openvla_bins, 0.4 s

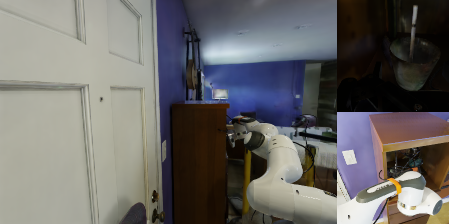R 297 243 1333, -95 30 9, 6 -10 99, 87. Camera 100, -3 -99 -13

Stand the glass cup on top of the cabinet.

119 128 129 128 128 127 255
